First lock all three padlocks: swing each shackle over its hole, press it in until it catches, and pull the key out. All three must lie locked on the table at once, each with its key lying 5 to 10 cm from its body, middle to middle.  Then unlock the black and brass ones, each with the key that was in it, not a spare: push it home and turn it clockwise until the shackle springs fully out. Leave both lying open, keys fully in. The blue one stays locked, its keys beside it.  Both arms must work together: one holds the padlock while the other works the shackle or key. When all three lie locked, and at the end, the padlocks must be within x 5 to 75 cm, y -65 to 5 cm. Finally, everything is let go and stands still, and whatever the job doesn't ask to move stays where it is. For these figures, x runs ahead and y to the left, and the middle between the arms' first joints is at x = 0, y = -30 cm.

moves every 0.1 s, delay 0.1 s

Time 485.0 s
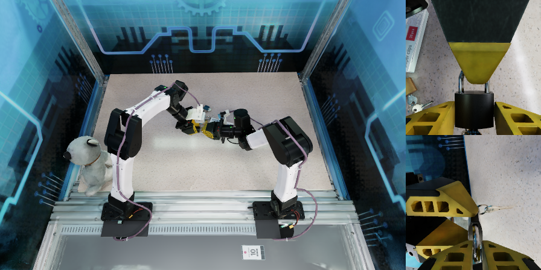C559 R494713382405524518522597489005 L489714384557581486483495402032

R504497501504499500496 L503496506503502495490
R503497502503499500496 L502496506503502495490
R503498502503499500496 L502496506503502495490
R503498502503499501496 L502497506503502495490
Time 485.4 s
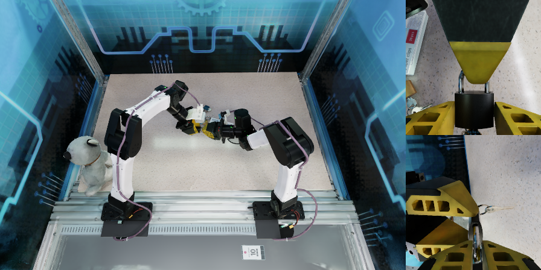C559 R494713381405524518523597490005 L490713384558580485483495402032

R503498502503499501496 L502497506503502496490
R502498501503499501496 L503497504503502496490
R501498500 L501496503502502497490
R500498499 L500496502502501498490
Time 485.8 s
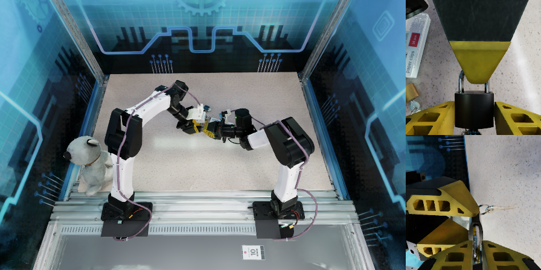C559 R495713382405524519523597491004 L491714384560579486482496402032

R499498499 L500497501
R499499499 L500497500
R499499498 L499498500
R499499498 L499498500
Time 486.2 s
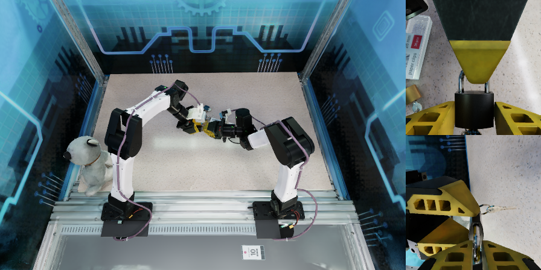C559 R495712382405524519522597492004 L491713385560579486481497402032

R499499498 L499498500
R499500498
R499500498
hold
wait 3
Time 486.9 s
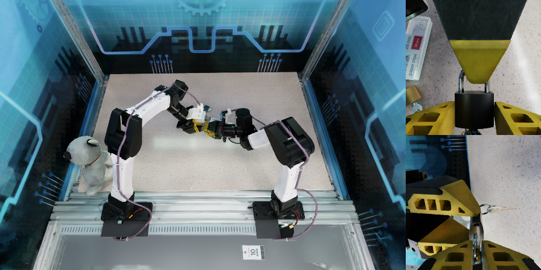C559 R496712382405523519522597493004 L491713385561578486481497402032

L499499500500500500514
L499499500500500500509
L499499500500500501507
R500502503 L498501499
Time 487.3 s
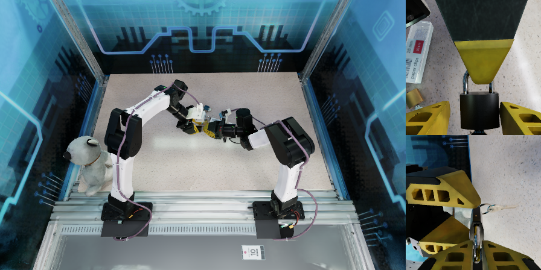C559 R496711382404522517521598493004 L491712385563576486479499402041

R500503503 L497502500499498503500
R500503503 L497502500499498503500
R500503503 L497502500499498503500
R500502503 L494503501499498501500
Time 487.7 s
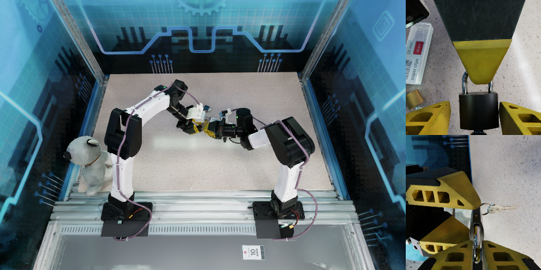C559 R496711382404522517521598494004 L491712385563576486479499402041

R500502503 L491504502498498499500
R500503503 L489504503498498498500
R500502503 L487505503497498496500
R500502502 L486506502497499495500
R500502501 L487507501497500495500
R500502500 L490507500498501495500
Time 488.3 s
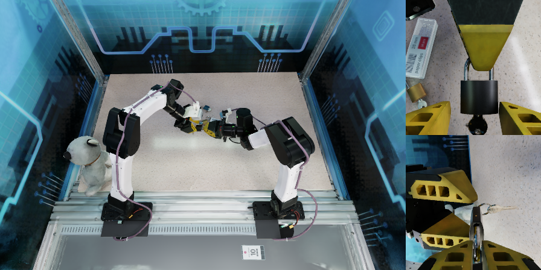C559 R496711383404522519521598494004 L488712387566574486482498402041

R499502499 L494507498498501497500
R499502499 L496507497498501498500
R499502499 L497507496497501499500
L499507493496501499500
